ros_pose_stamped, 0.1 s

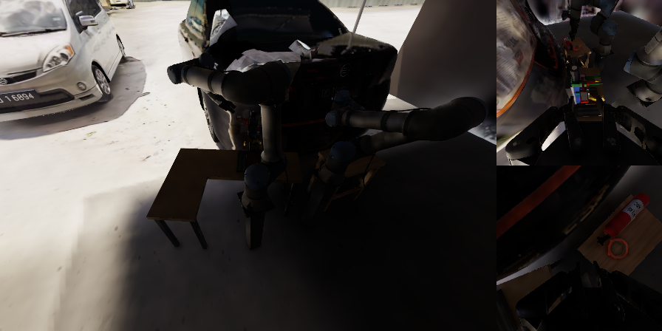R 260 -404 708, 14 -20 -97, -71 -71 4, 29. L 456 216 910, -28 -64 -71, -91 41 0, 49. Camera -509 482 1448, 66 -24 -71, -35 -94 0
right_pose: {position: {x: 0.2599, y: -0.4043, z: 0.7078}, orientation: {x: 0.918, y: -0.378, z: 0.103, w: 0.065}}
right_gripper: {position: 0.0290}
left_pose: {position: {x: 0.4563, y: 0.2158, z: 0.9101}, orientation: {x: 0.504, y: -0.776, z: 0.207, w: 0.317}}
left_gripper: {position: 0.0493}

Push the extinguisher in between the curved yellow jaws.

right_pose: {position: {x: 0.2628, y: -0.4266, z: 0.7153}, orientation: {x: 0.902, y: -0.426, z: 0.043, w: 0.059}}
right_gripper: {position: 0.0291}
left_pose: {position: {x: 0.4563, y: 0.2157, z: 0.9101}, orientation: {x: 0.505, y: -0.776, z: 0.207, w: 0.317}}
left_gripper: {position: 0.0492}
